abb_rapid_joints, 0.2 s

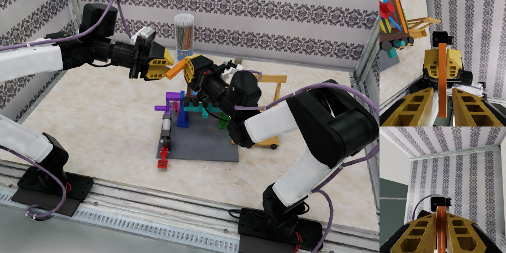R joints 44 76 24 69 -10 99, 253 -14 289, 55 79 27, 5 29 -96, 10. L joints -32 61 52 -12 43 -67, 210 26 300, 19 -94 -28, -7 -30 95, 23. Camera -433 -181 755, 69 17 -70, 23 -97 -1
T_ROB_R: MoveAbsJ [43.9,76.0,23.7,68.7,-10.4,99.4], vmax, fine, tool0;
T_ROB_R: g_MoveTo 10.1;
T_ROB_L: MoveAbsJ [-31.6,61.4,52.0,-12.0,42.7,-67.3], vmax, fine, tool0;
T_ROB_L: g_MoveTo 22.6;

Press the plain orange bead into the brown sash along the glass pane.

T_ROB_R: MoveAbsJ [44.0,76.1,23.7,68.5,-10.0,99.4], vmax, fine, tool0;
T_ROB_R: g_MoveTo 0.0;
T_ROB_L: MoveAbsJ [-32.7,64.1,52.0,-7.7,40.0,-69.6], vmax, fine, tool0;
T_ROB_L: g_MoveTo 22.0;
